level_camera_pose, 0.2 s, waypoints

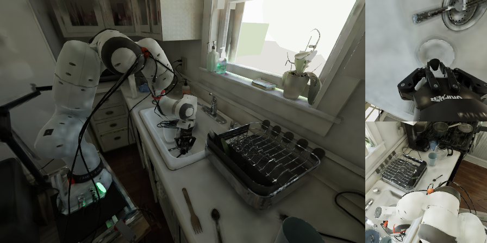R 5 649 664, -11 95 -30, 91 22 35, 33. Camera 553, 0 54 84, 100 0 0
R501662416489595470591522535033

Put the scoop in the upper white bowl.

R501663416489595471591522535000
